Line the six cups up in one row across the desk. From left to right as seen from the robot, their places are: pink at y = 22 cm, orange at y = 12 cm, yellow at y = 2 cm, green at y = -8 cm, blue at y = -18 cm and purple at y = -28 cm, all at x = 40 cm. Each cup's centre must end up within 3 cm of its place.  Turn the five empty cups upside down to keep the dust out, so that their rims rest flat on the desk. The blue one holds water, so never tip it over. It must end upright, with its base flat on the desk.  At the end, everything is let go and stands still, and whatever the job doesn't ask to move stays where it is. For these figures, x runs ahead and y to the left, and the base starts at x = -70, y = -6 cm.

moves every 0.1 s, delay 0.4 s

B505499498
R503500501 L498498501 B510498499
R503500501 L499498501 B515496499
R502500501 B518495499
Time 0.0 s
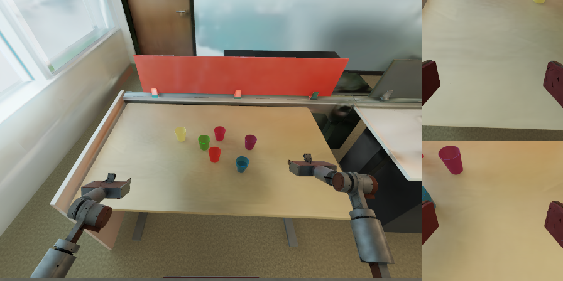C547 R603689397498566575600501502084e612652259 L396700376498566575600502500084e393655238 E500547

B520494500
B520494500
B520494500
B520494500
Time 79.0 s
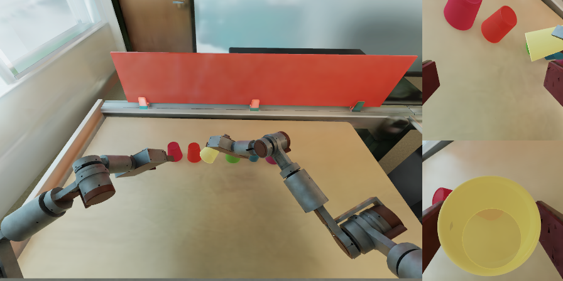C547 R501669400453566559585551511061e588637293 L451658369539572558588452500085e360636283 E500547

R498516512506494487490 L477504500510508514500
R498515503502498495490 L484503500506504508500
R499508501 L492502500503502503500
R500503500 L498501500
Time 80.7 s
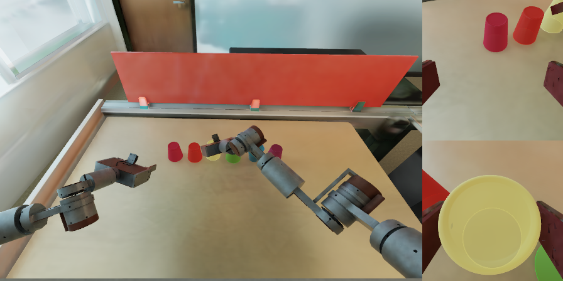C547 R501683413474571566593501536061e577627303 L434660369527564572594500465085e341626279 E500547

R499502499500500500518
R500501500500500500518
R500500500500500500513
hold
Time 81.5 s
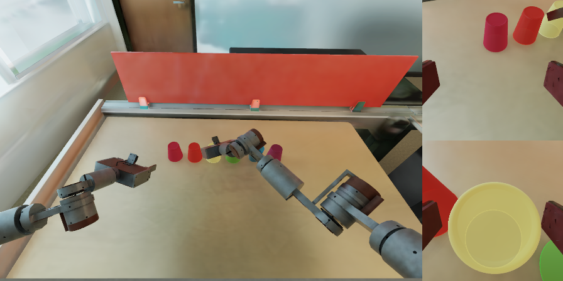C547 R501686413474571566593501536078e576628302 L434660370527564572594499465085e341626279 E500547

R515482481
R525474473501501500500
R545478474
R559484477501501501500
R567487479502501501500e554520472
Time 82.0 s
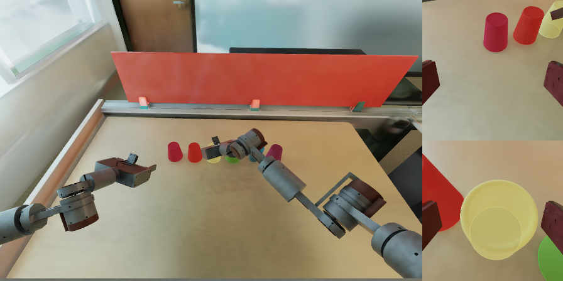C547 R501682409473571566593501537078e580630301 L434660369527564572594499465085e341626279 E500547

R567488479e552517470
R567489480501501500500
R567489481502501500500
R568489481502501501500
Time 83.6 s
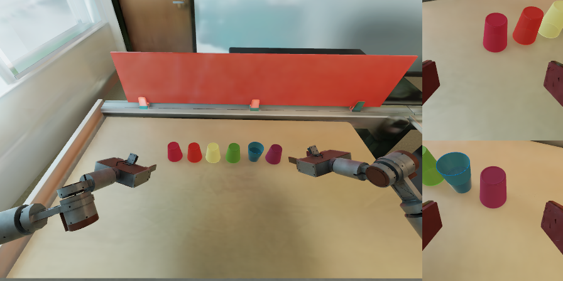C547 R589660378474565572594501533078e653635260 L434660369527564572594499465085e341626279 E500547

hold
hold
hold
hold
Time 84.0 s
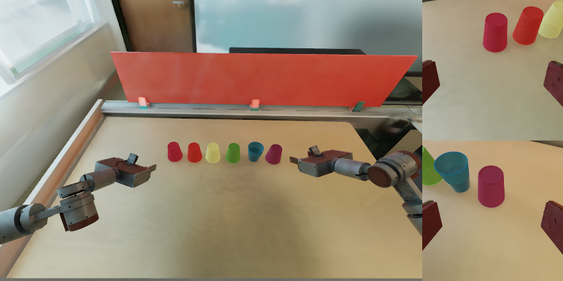C547 R589660378474565572594501533078e654635259 L434660369527564572594499465085e341626279 E500547

hold
hold
hold
hold
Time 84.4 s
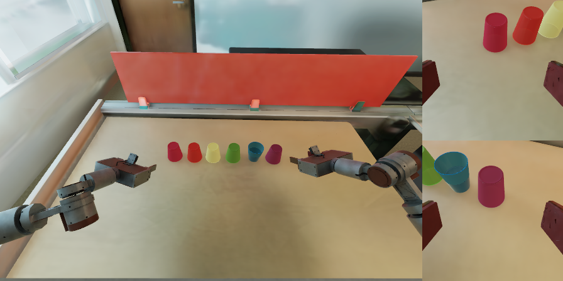C547 R589660378474565572594501533078e654635259 L434660369527564572594499465085e341626279 E500547

hold
hold
hold
hold
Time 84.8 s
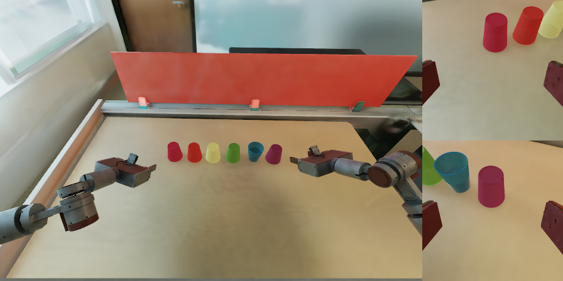C547 R589660378474565572594501533078e654635259 L434660369527564572594499465085e341626279 E500547

done
